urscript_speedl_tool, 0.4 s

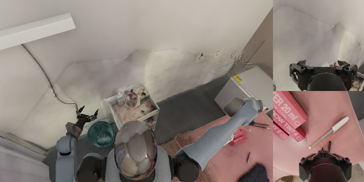R 825 1126 436, 48 87 -9, 17 1 99, 2. L -336 971 513, 26 27 93, 96 -3 -26, 103. Camera 1398, -2 83 55, 100 2 0

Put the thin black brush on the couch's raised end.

speedl(in_tool([-0.001, 0.000, 0.000, 0.00, 0.00, 0.00]), a=5) # right
rq_move(200) # right
speedl(in_tool([0.000, 0.000, 0.000, 0.00, 0.00, 0.00]), a=5) # left
rq_move(0) # left
